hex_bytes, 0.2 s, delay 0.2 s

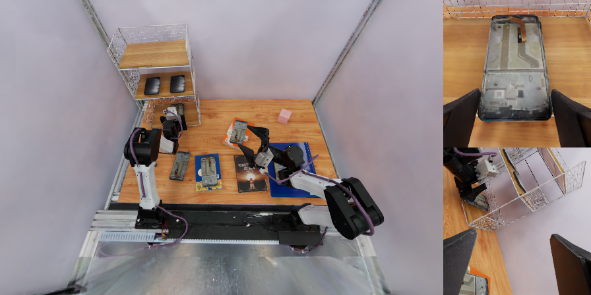R 89 599 403, -92 -21 34, 34 -84 42, 84. L -279 807 664, -11 17 98, 99 2 11, 76. Camera 864, -1 86 51, 100 1 0

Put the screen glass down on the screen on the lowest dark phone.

8008008008008008000017C080380D8037F5803469
